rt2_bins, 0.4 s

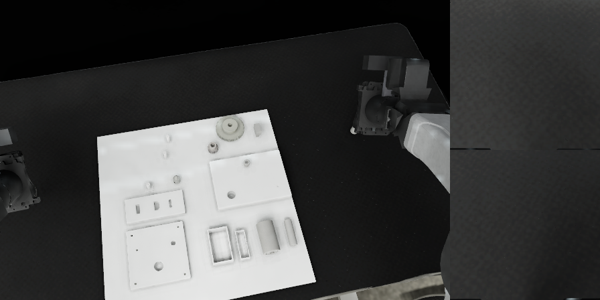R 502 -374 38, 63 -9 -77, -22 -97 -6, 13. L 498 311 43, 66 0 -75, 0 -100 -1, 8. Camera 145 -1 763, 44 -10 -89, -22 -98 0

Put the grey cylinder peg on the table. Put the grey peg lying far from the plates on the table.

0 128 128 126 129 129 128 255 127 128 127 128 128 129 255
